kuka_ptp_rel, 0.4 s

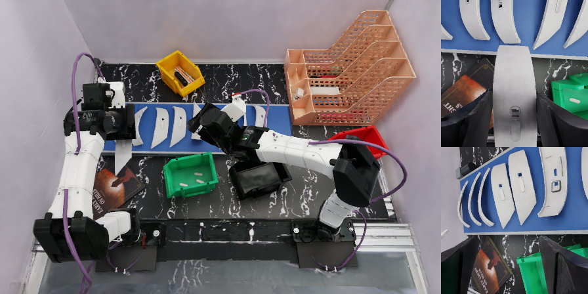R joints 60 95 69 -11 30 72, 287 82 194, 79 35 -51, -10 -74 -67, 65. L joints 2 64 65 -56 1 0, 262 311 206, 58 1 -81, 4 -100 1, 45. Camera -203 36 946, 49 -2 -87, -2 -100 1

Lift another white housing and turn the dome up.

R: PTP_REL {A1 -0.76, A2 13.82, A3 19.04, A4 -14.83, A5 2.89, A6 -7.98}
R: GRIP(65.3)
L: PTP_REL {A1 0.01, A2 0.03, A3 -0.01, A4 0.13, A5 -0.05, A6 0.12}
L: GRIP(0.2)
